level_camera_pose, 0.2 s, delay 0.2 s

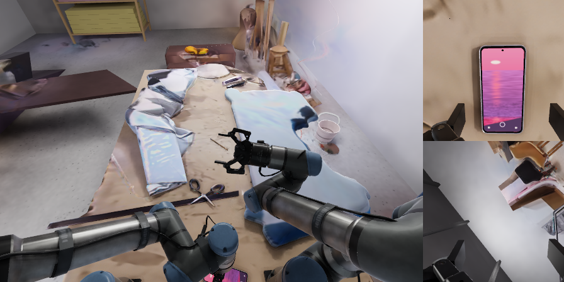R 9 491 450, -97 0 23, -15 76 -63, 87. L 23 828 171, 0 100 -1, 30 1 95, 87. Camera 936, -1 71 70, 100 2 0
R502623362403500523485576437087 L506707293500600499530501595087

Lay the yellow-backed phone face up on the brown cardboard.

done
